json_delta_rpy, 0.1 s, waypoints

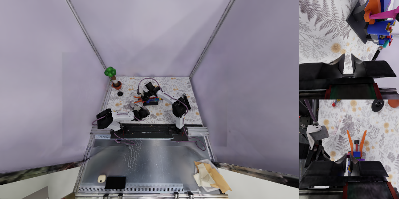R 295 73 149, -6 75 -66, 100 7 0, 12. L 191 35 57, 68 -12 -72, 55 -56 62, 22. Camera -175 -4 972, 50 0 -87, 1 -100 0

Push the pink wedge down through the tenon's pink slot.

{"right": {"position": {"x": 3.0, "y": 2.0, "z": 1.3}, "rotation": {"roll": 0.7, "pitch": -0.9, "yaw": -0.2}, "grip": 0.00}, "left": {"position": {"x": 0.7, "y": 0.3, "z": 0.2}, "rotation": {"roll": -0.1, "pitch": 0.0, "yaw": -0.3}}}
